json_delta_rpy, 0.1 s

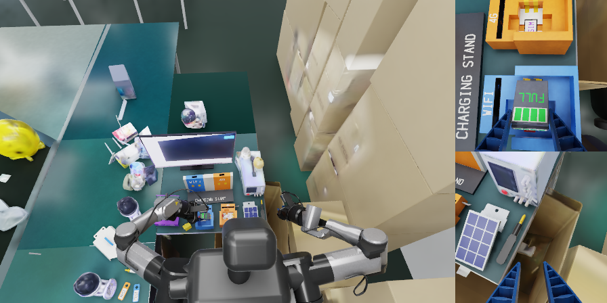R 362 -278 173, 52 25 -82, 43 -90 0, 26. L 376 165 84, 8 -55 -83, -100 -4 -7, 41. Camera -94 36 1450, 55 -3 -83, -5 -100 0

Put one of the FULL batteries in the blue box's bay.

{"left": {"grip": 0.22}}
